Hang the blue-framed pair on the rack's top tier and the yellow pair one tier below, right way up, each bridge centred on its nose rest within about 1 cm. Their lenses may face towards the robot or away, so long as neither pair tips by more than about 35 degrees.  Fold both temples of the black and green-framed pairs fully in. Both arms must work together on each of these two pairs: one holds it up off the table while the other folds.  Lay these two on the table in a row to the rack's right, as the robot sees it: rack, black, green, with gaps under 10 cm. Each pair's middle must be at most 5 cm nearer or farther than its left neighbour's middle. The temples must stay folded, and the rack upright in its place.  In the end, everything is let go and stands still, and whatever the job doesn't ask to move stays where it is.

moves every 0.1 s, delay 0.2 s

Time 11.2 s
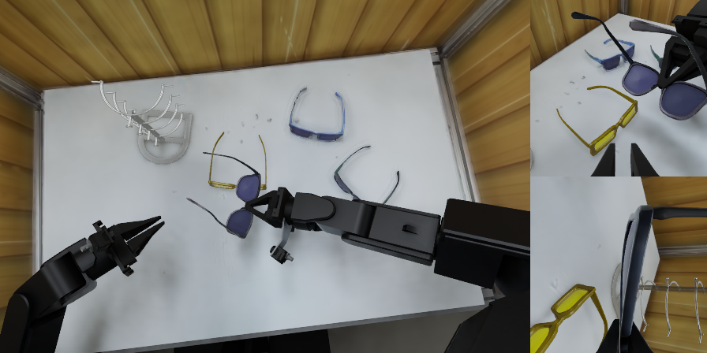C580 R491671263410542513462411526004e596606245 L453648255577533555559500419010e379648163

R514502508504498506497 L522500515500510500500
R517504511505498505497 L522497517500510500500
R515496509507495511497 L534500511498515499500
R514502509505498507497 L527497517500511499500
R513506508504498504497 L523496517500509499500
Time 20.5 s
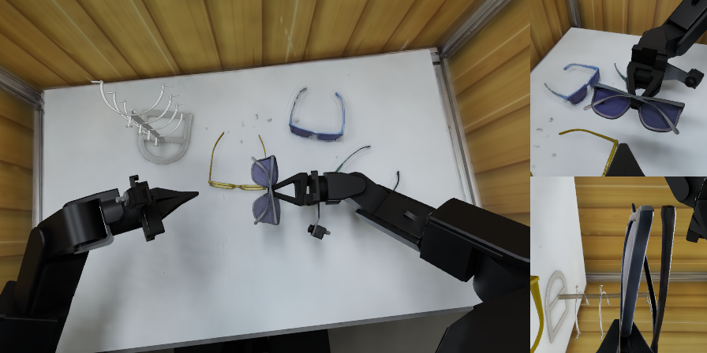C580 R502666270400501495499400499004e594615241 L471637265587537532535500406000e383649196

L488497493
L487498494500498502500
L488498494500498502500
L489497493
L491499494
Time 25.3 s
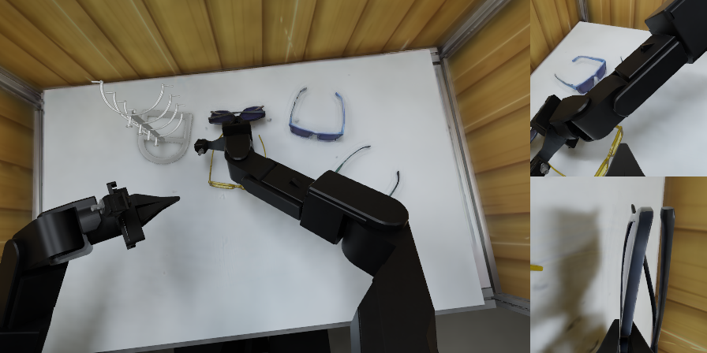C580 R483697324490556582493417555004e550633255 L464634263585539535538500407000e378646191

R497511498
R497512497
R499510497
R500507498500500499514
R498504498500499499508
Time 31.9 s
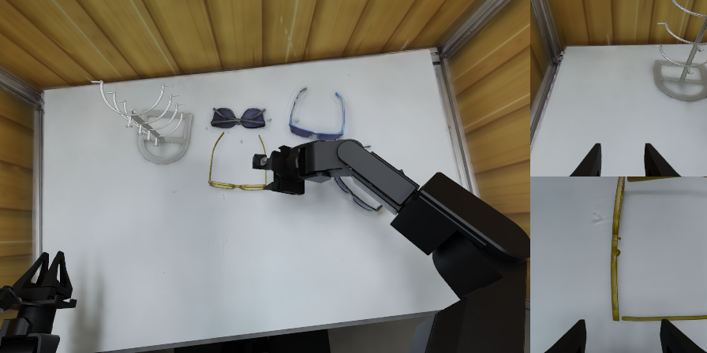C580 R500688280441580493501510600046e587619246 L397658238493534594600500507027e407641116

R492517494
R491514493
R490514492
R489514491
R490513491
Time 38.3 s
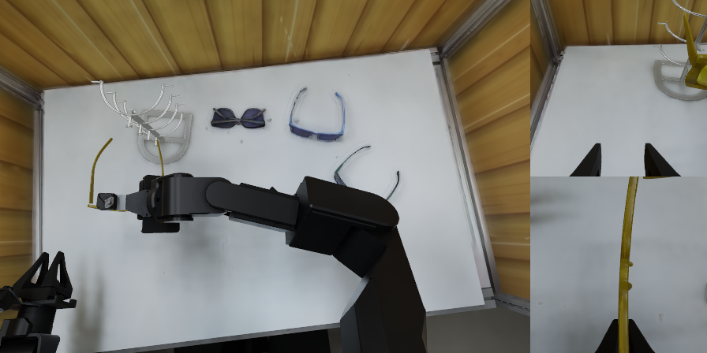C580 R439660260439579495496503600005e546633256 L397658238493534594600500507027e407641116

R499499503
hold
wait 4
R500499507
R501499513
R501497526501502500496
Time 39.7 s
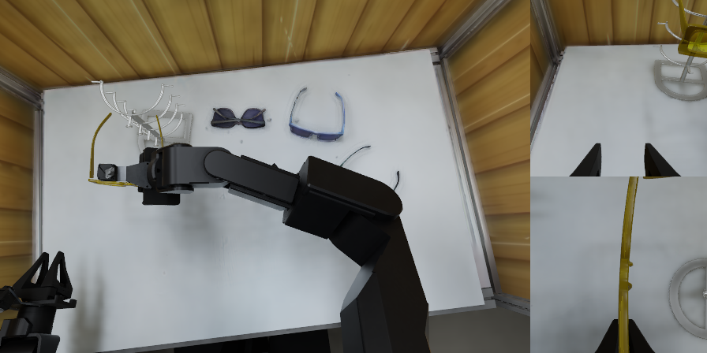C580 R439658275439579498496499600005e545626261 L397658238493534594600500507027e407641116

R502498532
R501497530
R502497528500503499496
R502499522
R500498520
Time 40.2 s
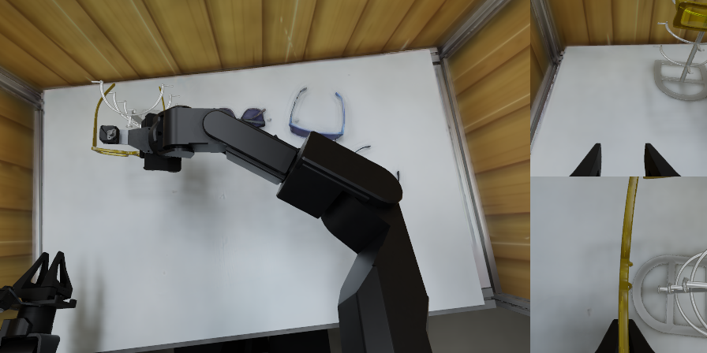C580 R440657290440580500498499600005e543619265 L397658238493534594600500507027e407641116

R501498518e494496503
R501499511e496500500
R500500509
R501501508
R501500510
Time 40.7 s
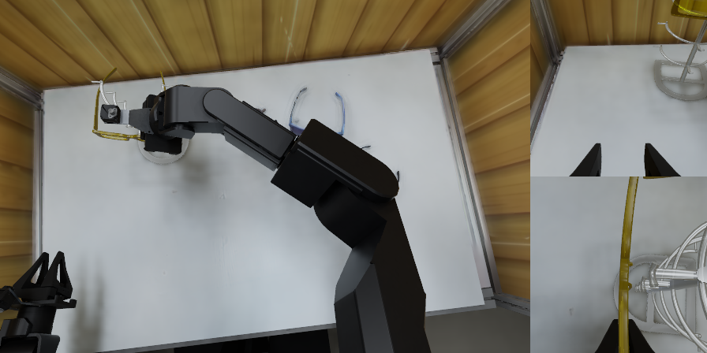C580 R440656297440580500498499600005e540616267 L397658238493534594600500507027e407641116

R501498510
R501498509
R501499509
R500499508
R500499505
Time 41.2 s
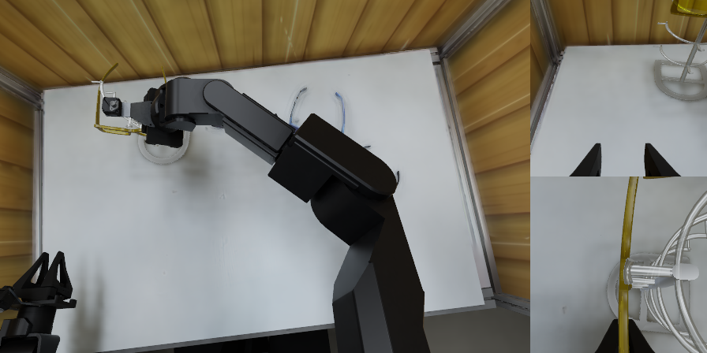C580 R441656301440580500498499600005e539615268 L397658238493534594600500507027e407641116

hold
hold
hold
R501505501
R501510502499501501496
R502512502
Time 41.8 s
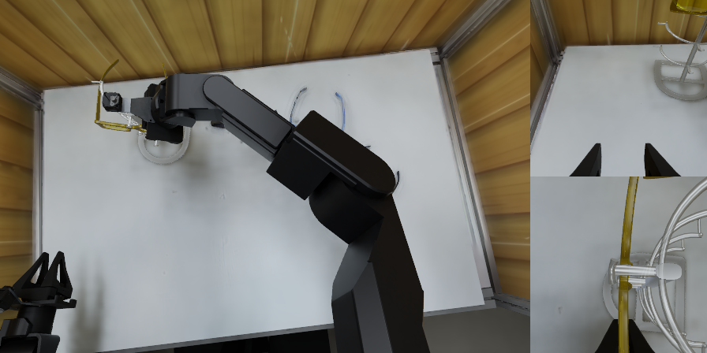C580 R441656302440580500499499600005e538614268 L397658238493534594600500507027e407641116

R502513500
R500513497
R500514496
R500515495
R501515496
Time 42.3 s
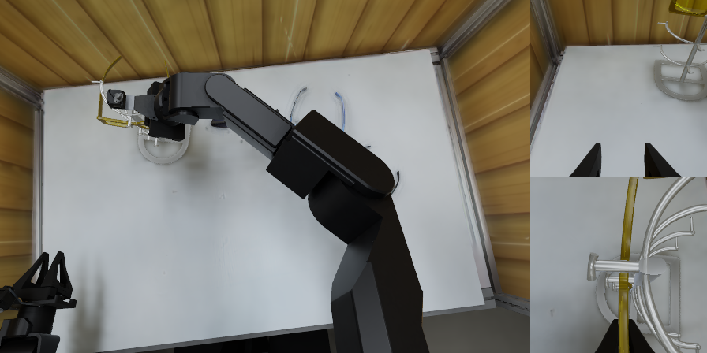C580 R441658304439579501500498600005e538614268 L397658238493534594600500507027e407641116

R501513496
R501511495
R501509495
R501508495
R501508495
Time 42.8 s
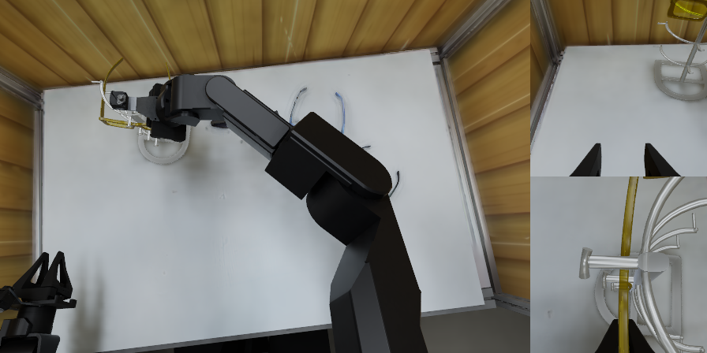C580 R441660305439579501500499600005e537615268 L397658238493534594600500507027e407641116

R500507495499500499514
R500504496500500499508
R500501498500500500506
R499499498
R499499498
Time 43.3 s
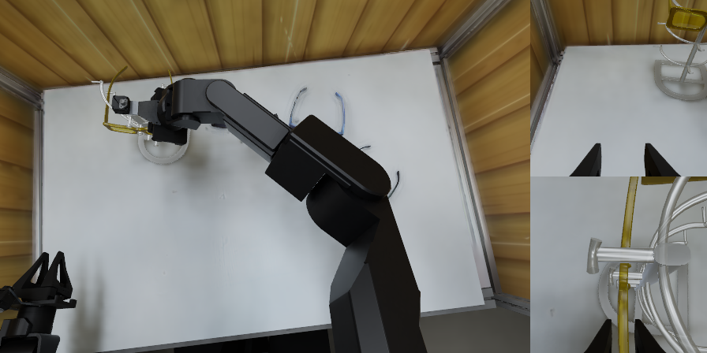C580 R441663303440580500500500600014e537616268 L397658238493534594600500507027e407641116

R499499498
R499499498
R500498498
R500499499
hold
hold
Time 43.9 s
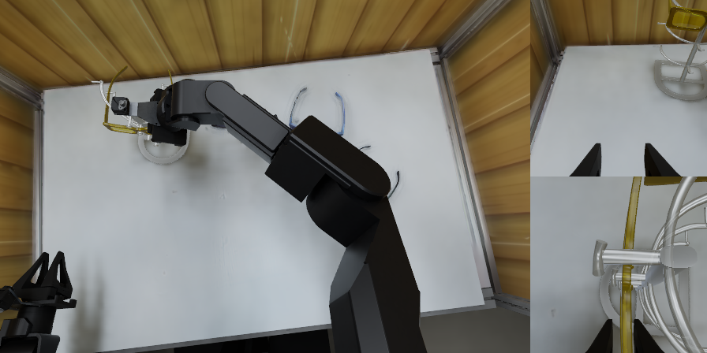C580 R441663303440580500500500600013e537616267 L397658238493534594600500507027e407641116

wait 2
R507493501
R512485501
R520476499
R526471500
R529478491
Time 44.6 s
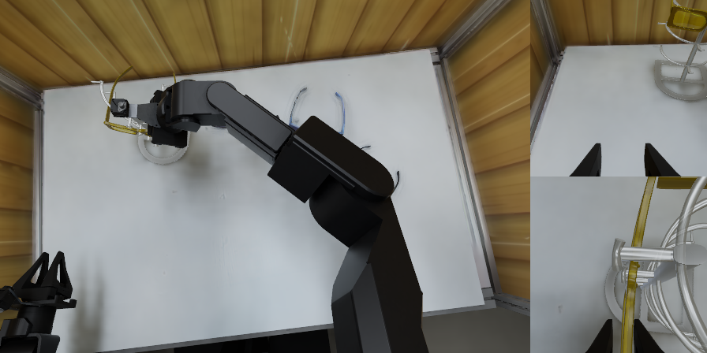C580 R443660301440580499499501600013e540616267 L397658238493534594600500507027e407641116

R528487482
R522495479
R526502489500501500507
R531503500501503499507
R538506505500504499505
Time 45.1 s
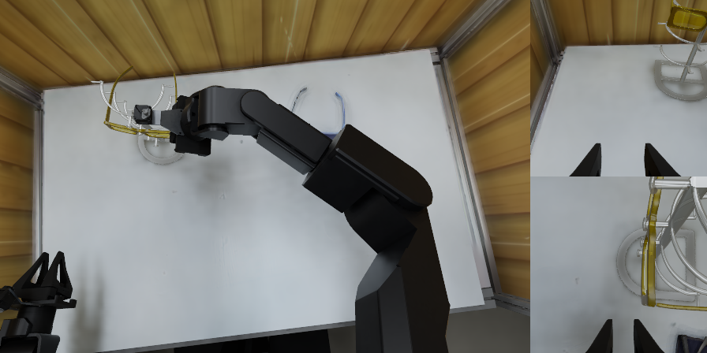C580 R455655295440580500500500600014e554618264 L397658238493534594600500507027e407641116

R540510507500505499505
R537511508500505500505e526506485
R537510509500504499500e524505486
R524506507500504500500
R526507510500504499505
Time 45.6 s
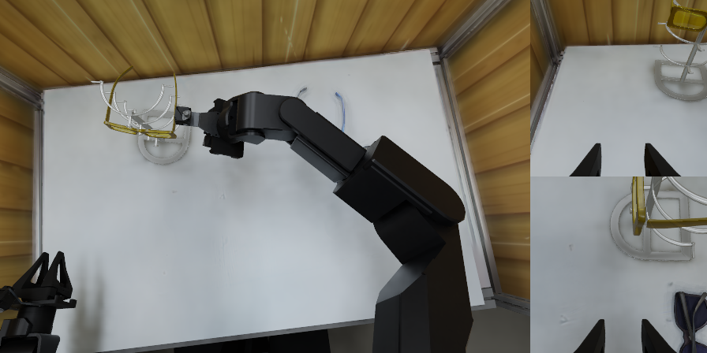C580 R471660297442581503506500600022e567619259 L397658238493534594600500507027e407641116

R531508510501504499505
R540513513500506498500
R532511510500505498500
R529510511500505498505
R532510511500505499505
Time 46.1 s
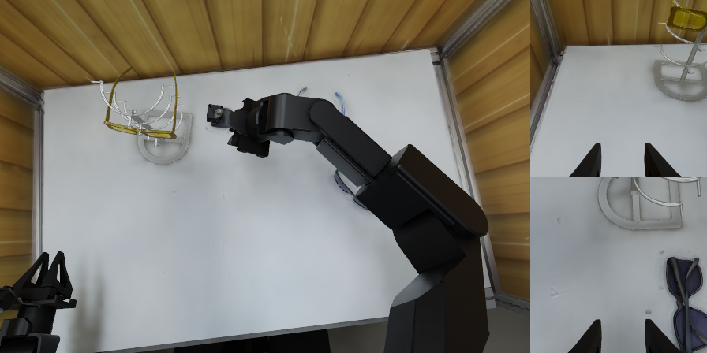C580 R484664299443582506511500599027e575619254 L397658238493534594600500507027e407641116

R541514513499506498500
R536513512499506497500
R532511512500506498505
R532510511500505499505
R542515512499506498500
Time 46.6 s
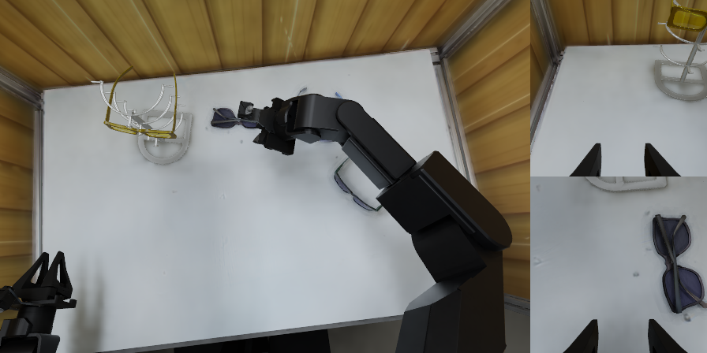C580 R496668302444582509516501599031e582618250 L397658238493534594600500507027e407641116

R536512512500506497500
R534511512500506497505
R532510510500505499505
R541514512499506498500e511500490
R536512510499506497500e509501491
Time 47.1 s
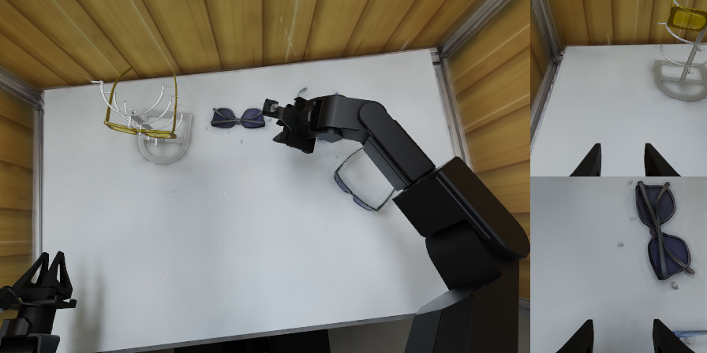C580 R508673305445583511521500598037e587617247 L397658238493534594600500507027e407641116

R533511511499507498505
R531509510500505499505
R537511511500505498500
R537511510499506498500
R524507507499505498500
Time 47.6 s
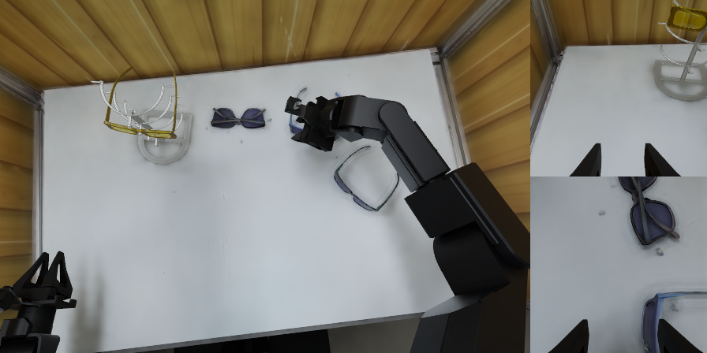C580 R521677308447583514526500597043e590617244 L397658238493534594600500507027e407641116

R518505506500503498500
R517504505500502499500
R520504506500504499500
R520504507500504498500
R518503505500503499500
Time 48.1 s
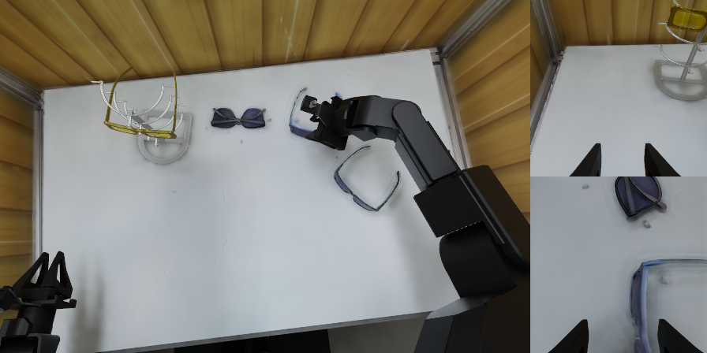C580 R528680310448584515529501596043e592616243 L397658238493534594600500507027e407641116

R516503505
R516503505500503499500
R517503506500503498500
R514502505500503498500
R511500505
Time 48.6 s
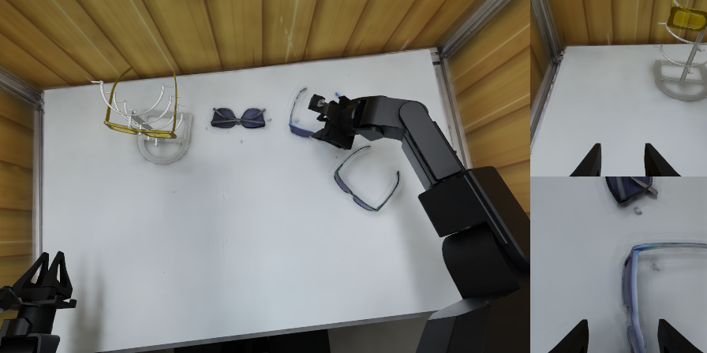C580 R532682311448584516531501595043e592615243 L397658238493534594600500507027e407641116

R509499504
R509499503
R509499504
R509499503
R507499503
R503499502
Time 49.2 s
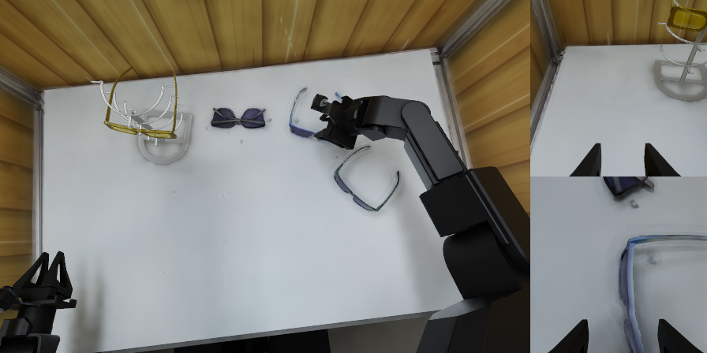C580 R534682311449585516532501595043e593615242 L397658238493534594600500507027e407641116

hold
hold
hold
R494508503
R488516505
R481525505
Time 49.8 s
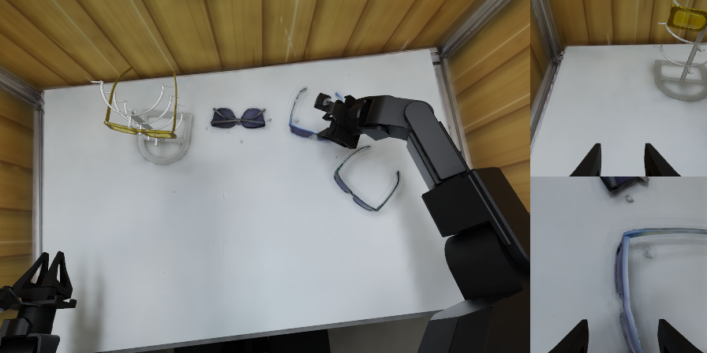C580 R536683312450585517533500594043e592615243 L397658238493534594600500507027e407641116

R473525504
R476524502498499501500
R484520503
R490512503
R490508503
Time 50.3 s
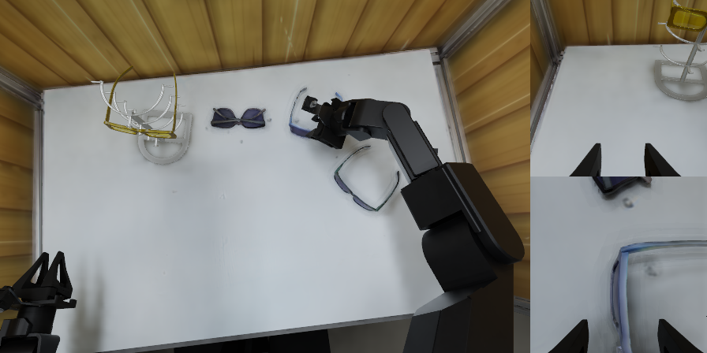C580 R530692314450585517534501594043e586619246 L397658238493534594600500507027e407641116

R489507503
R488509502
R487508501
R488507502
R489506503
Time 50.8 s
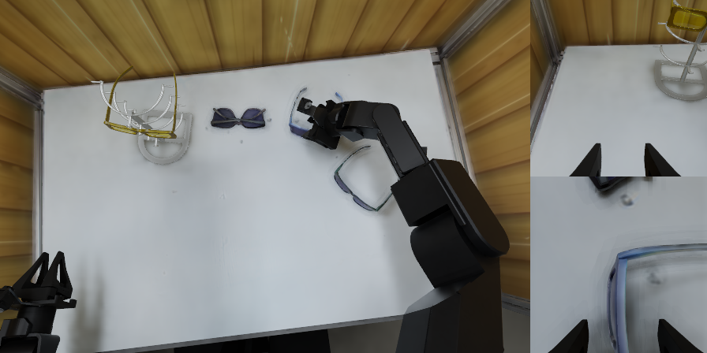C580 R528697315450585517534501594043e582621248 L397658238493534594600500507027e407641116

R489506502
R491504501
R492502501
R493501501
R493500501
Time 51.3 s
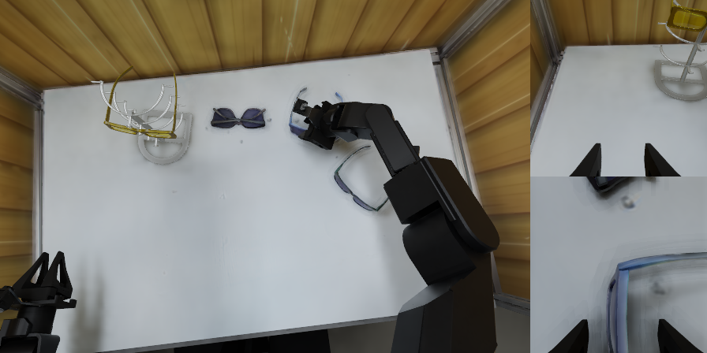C580 R526700316450585517535502594043e579622249 L397658238493534594600500507027e407641116

R492500500
R492499500
R493499500
R496499500
hold
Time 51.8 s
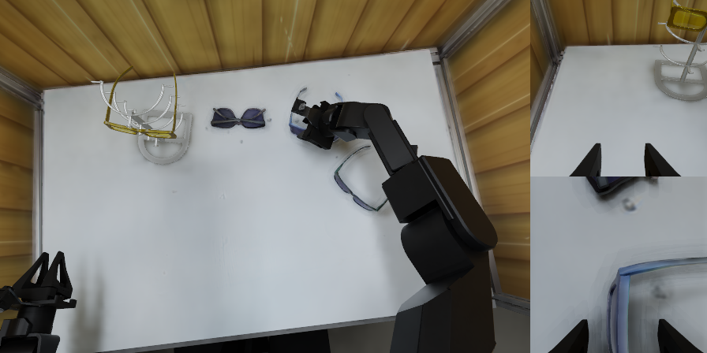C580 R525700316450585517534502594043e579622250 L397658238493534594600500507027e407641116

hold
hold
R499499500501500501460
R499499500501500501460
R499500499500500500472
R500501499500500500492
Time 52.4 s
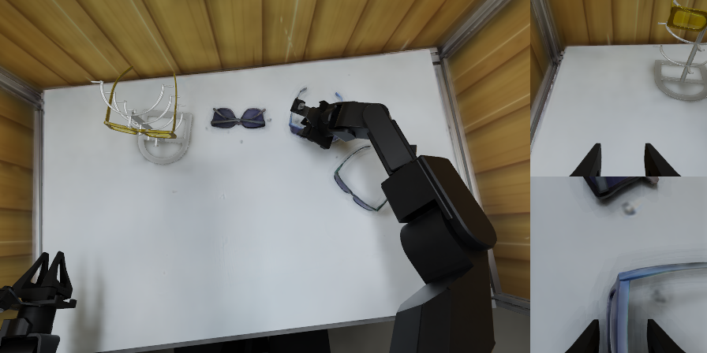C580 R524700316450585517534501594019e578622250 L397658238493534594600500507027e407641116

R500501499500501500495
R501501499500501500495
hold
R501494499
R501487498
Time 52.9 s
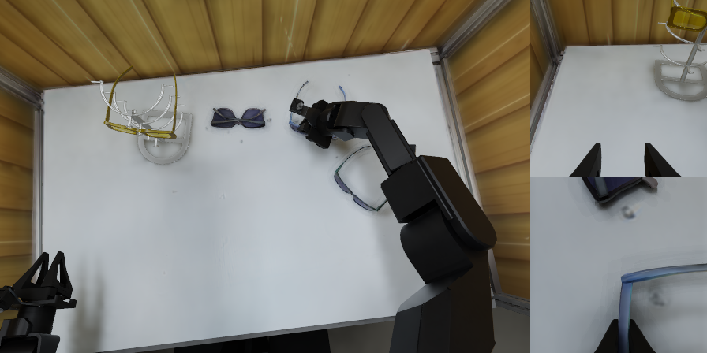C580 R524700316450585518534500594006e579622250 L397658238493534594600500507027e407641116

R500471499
R504459501
R495453501502500501496
R483453499502498501496
R464456495502496503495
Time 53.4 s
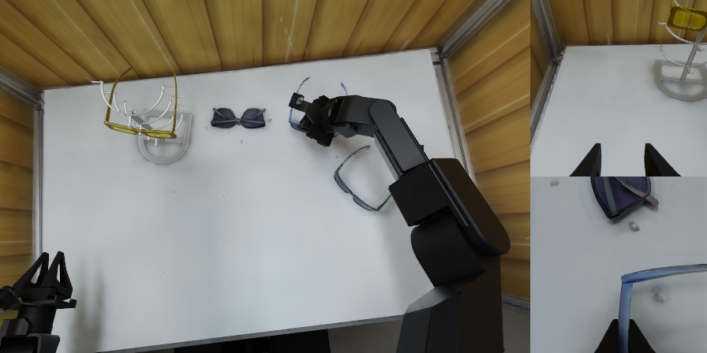C580 R523689315451586516534502594006e582620248 L397658238493534594600500507027e407641116

R454458494502496503495
R448458493502496503495
R441457492502495504495e481508509
R439457490502495504495e476509511
R441458491502496505495
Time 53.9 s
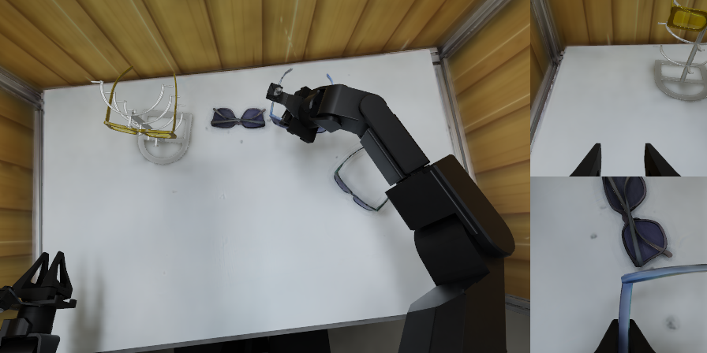C580 R508673311450586514532503595006e582620249 L397658238493534594600500507027e407641116

R445459490502495504495
R445458492502496504495
R444458491501496503495
R444460488501495503495
R445460489501495503495
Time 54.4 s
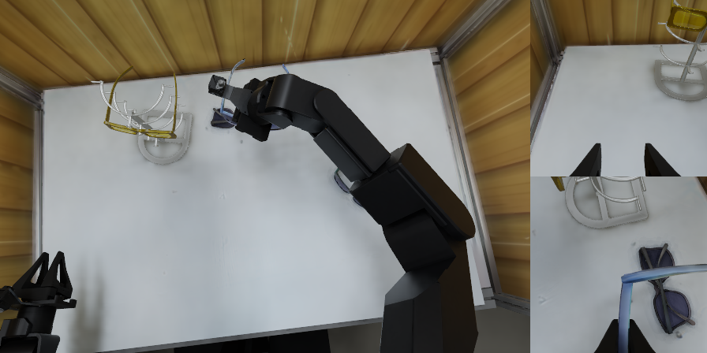C580 R482656307446584512528504596006e570622255 L397658238493534594600500507027e407641116

R446462488500496503495
R453469490501496502495
R459476490501496502495e474483517
R465481493e477480516
R478487497
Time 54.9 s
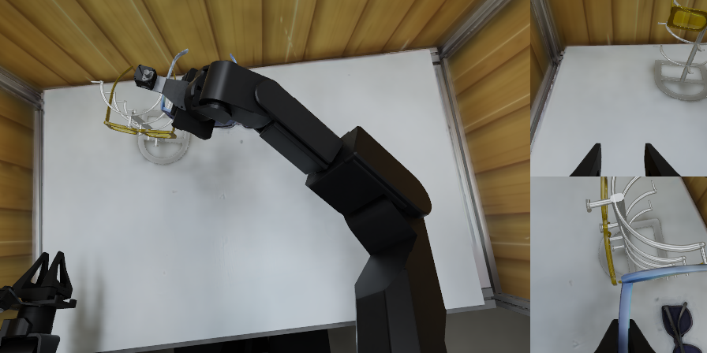C580 R458640302442581509522505597006e554620263 L397658238493534594600500507027e407641116

R473489496
R468494496
R462493496499499500495e469485511
R473494498e479483510
R479498501
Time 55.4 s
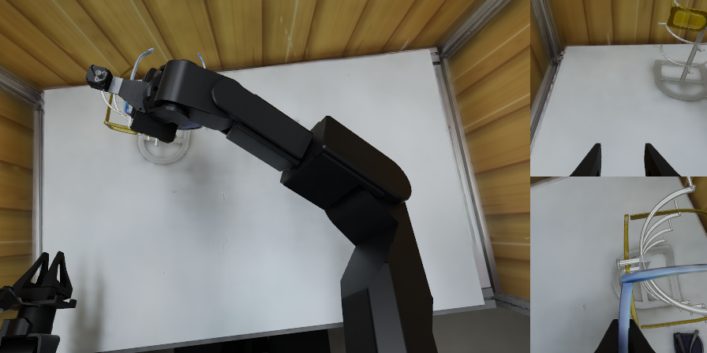C580 R444635299441580508520505598006e544615267 L397658238493534594600500507027e407641116

R478502502
R473502500
R475498499
R485498503
R491501505e491488505
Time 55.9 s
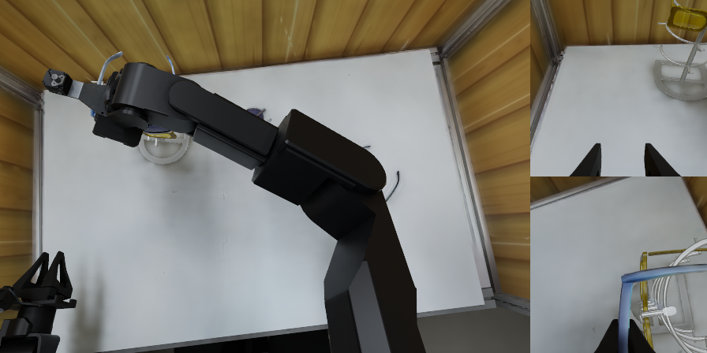C580 R431634297441580506519506598006e534611270 L397658238493534594600500507027e407641116

R491501504e492487505
R491500502
R490499502
R491500501
R492499502
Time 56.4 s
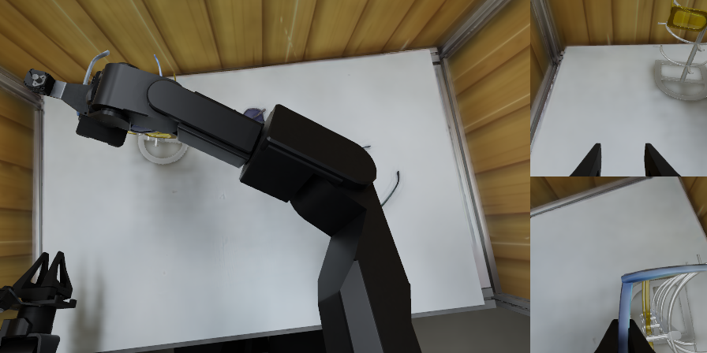C580 R426634297441580508519505598006e529608271 L397658238493534594600500507027e407641116

R492499503
R494499503
R497499503e497491503
R499499504e499491503
R502499505
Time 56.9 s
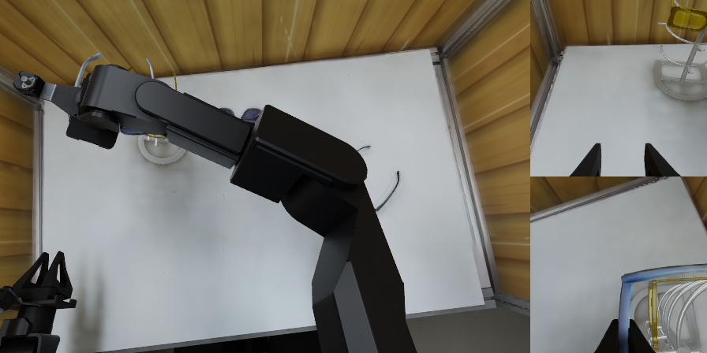C580 R423634296441580507519506598006e526607271 L397658238493534594600500507027e407641116

R502500505
R502501505
R502500504
R501499503
R500499501
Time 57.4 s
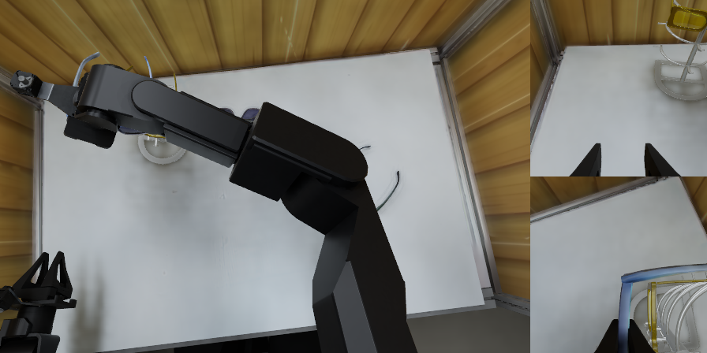C580 R422633297441581507519505598006e525606272 L397658238493534594600500507027e407641116

hold
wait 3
R501504504
R501508507501500500496
R502512512
R502514514502500499496
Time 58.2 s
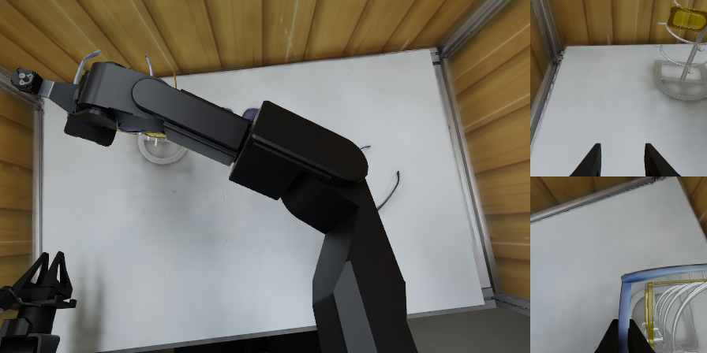C580 R422634298441580508520505598006e525605272 L397658238493534594600500507027e407641116

R503516514
R503517511
R501516506
R500516502
R498514499
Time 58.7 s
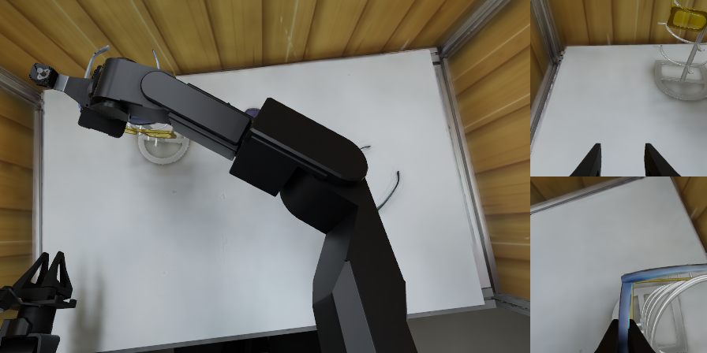C580 R424640304441580509520503598006e525605272 L397658238493534594600500507027e407641116

R498514497
R497514496
R497513495
R497512495
R497511495
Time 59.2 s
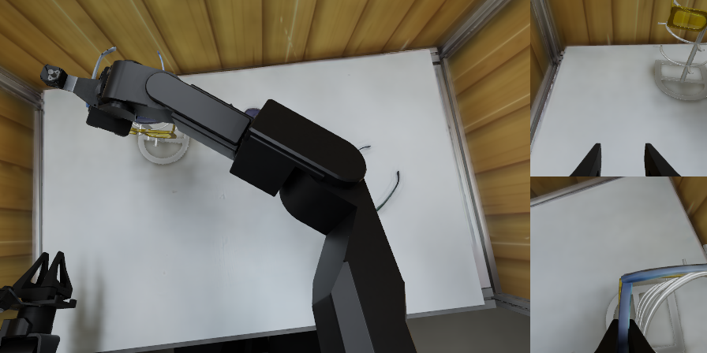C580 R424644305442581510521503598006e525606271 L397658238493534594600500507027e407641116

R497508496
R497506495
R497504495
R497504495
R496504494500499500514
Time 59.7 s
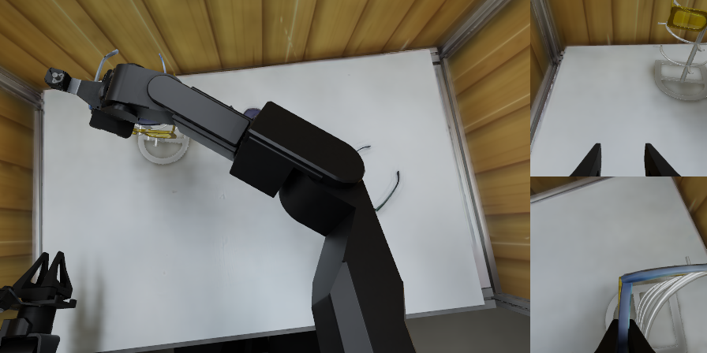C580 R424646305442581510521503598006e525607271 L397658238493534594600500507027e407641116

R496504494500499500508
R497503494500499501506
R498501496e501497501
R500500498e501496502
R501498499
R500494502
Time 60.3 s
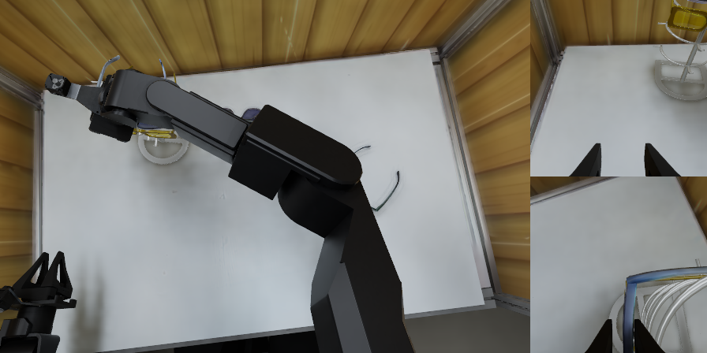C580 R423648303442581509520503598013e524608271 L397658238493534594600500507027e407641116

R500495502
R500497502
R501498502
hold
hold
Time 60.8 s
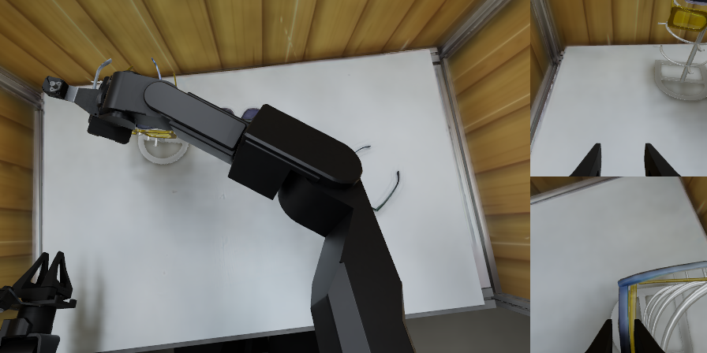C580 R422648303441581509519503598013e524607271 L397658238493534594600500507027e407641116

R502500501
hold
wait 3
R504493500500501500508
R509486499499501500508
R517478495500500500511
